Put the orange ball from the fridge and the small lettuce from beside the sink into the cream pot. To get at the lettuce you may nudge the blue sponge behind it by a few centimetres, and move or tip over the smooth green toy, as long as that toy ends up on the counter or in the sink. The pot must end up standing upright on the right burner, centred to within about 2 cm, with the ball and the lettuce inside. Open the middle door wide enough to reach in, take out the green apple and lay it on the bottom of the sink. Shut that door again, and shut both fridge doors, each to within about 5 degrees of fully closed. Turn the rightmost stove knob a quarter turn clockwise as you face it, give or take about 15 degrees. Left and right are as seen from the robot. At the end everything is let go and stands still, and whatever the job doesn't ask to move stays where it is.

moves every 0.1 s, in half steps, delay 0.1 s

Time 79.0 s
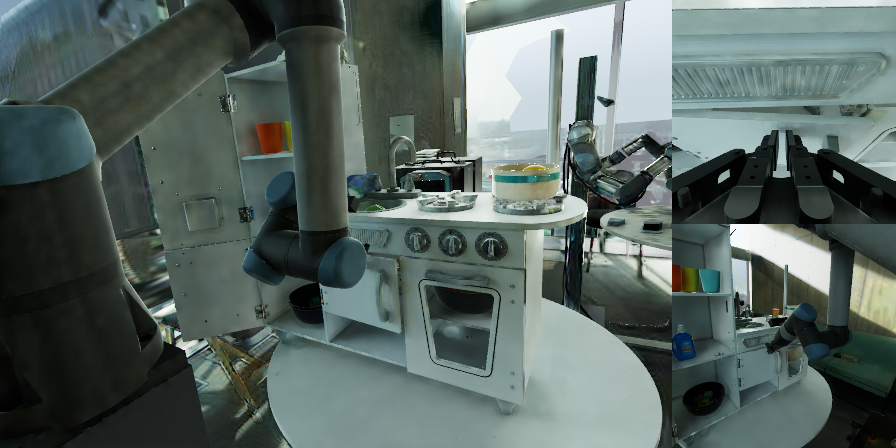C513 R507573457541571557581500442009

R507500504
hold
hold
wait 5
R492492488
R483484478
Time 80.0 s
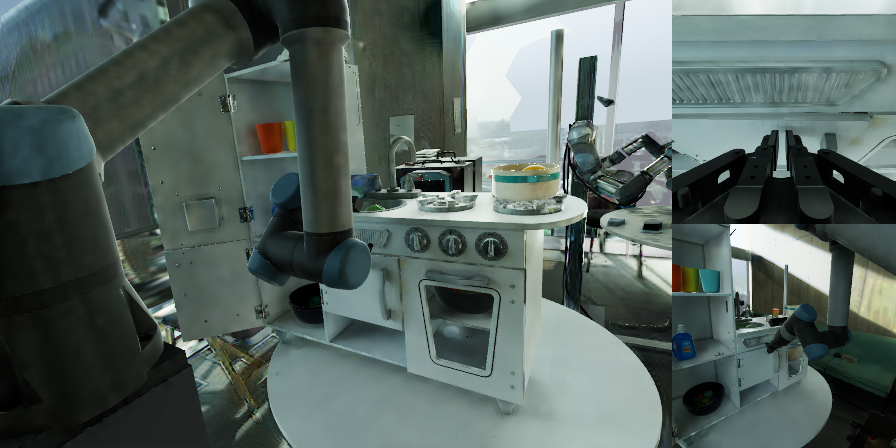C513 R508573457541571558582500442009

R461468454
R448456441
R424454446498494491505
R412460462495490485505
R386476495492480473505
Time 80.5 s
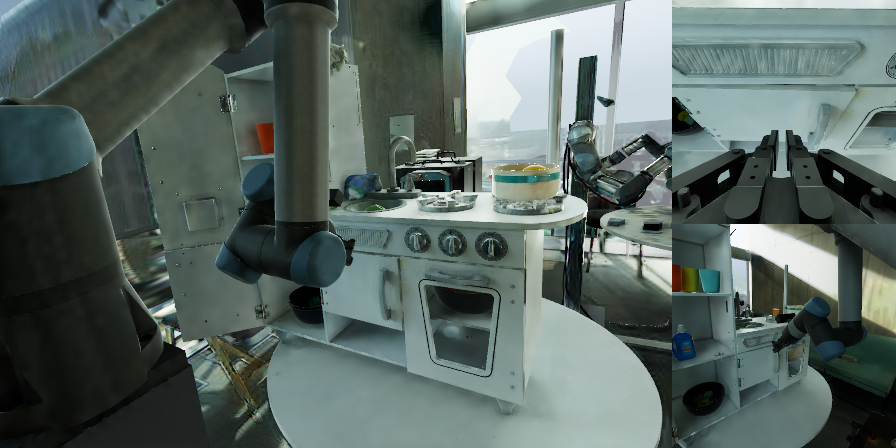C513 R494566446542570558583496445014

R371484516491474465500
R355492535489468459500
R351494534489466459500
R348496535487466458500
R348496535489466459500
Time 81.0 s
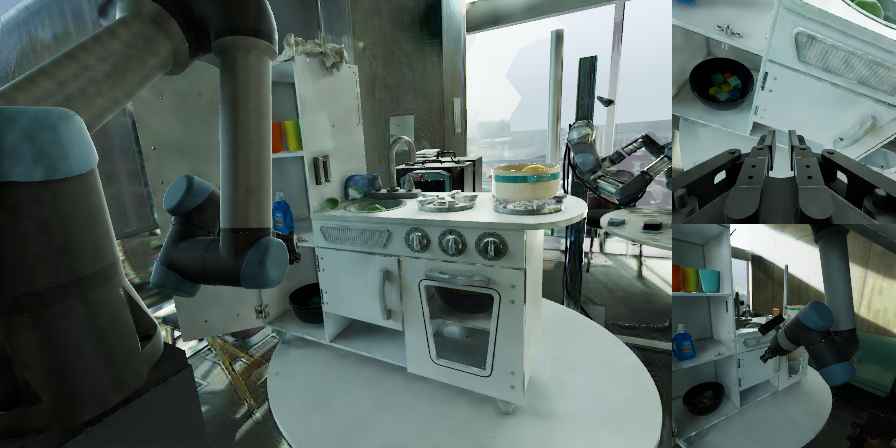C513 R463564451547562562588466467014

R348496535489466459507
R348498535487466458507
R346498535487466458506
R346498535487466458500
R346498535489468459500
